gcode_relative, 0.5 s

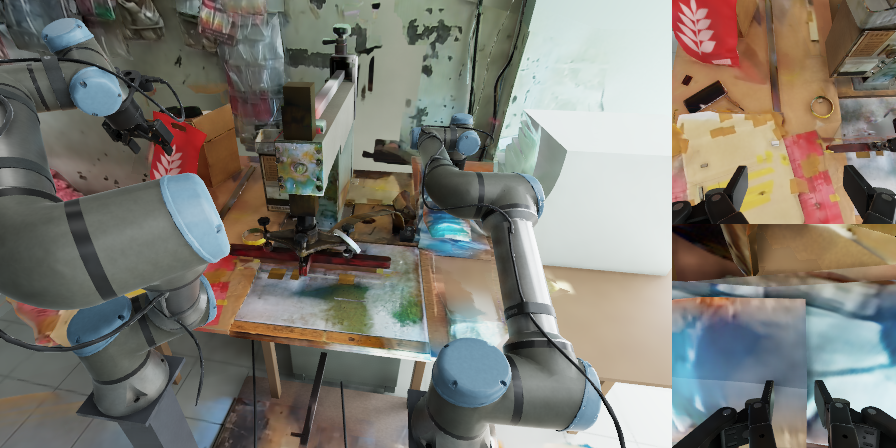R 882 -433 56, -1 0 -100, 100 -6 -1, 41. L 374 406 397, 45 -2 -89, -2 -100 1, 88. Camera -392 -178 740, 82 13 -55, 15 -99 0

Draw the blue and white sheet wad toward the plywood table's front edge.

T1 G91 G1 X-44.0 Y-0.3 Z54.8 A0.0 B0.0 C0.0 S41.6
